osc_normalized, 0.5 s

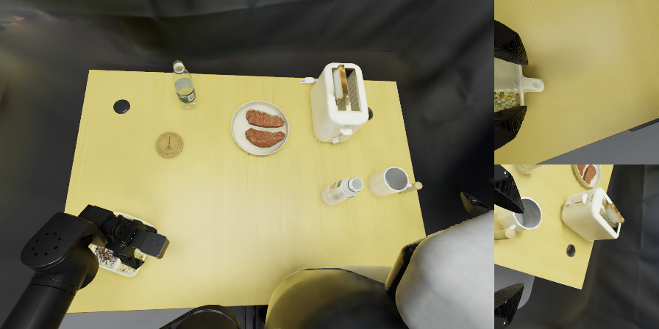R 275 -446 245, 76 29 -58, 37 -93 2, 92. L 118 437 58, -28 -13 -95, -91 36 22, 56. Camera 150 201 866, 28 -7 -96, -2 -100 7

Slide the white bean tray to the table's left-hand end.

[0.000, 0.000, 0.000, 0.000, 0.000, 0.000, -1.00, -0.056, -0.024, -0.175, -0.003, 0.010, 0.002, 0.66]
